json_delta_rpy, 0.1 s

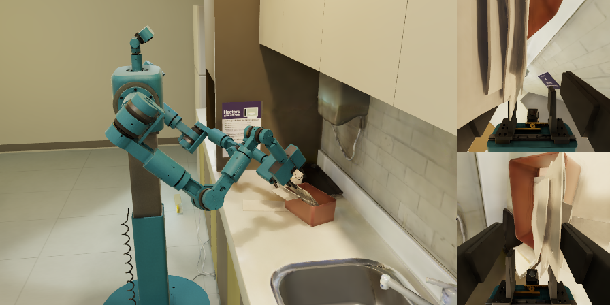R 628 -254 189, 55 34 -76, -71 -29 -64, 54. L 624 -193 169, 53 -82 -22, 71 29 64, 54. Camera 125 -1769 884, 13 93 -34, 99 -14 0

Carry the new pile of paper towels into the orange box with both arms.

{"right": {"grip": 0.75}}
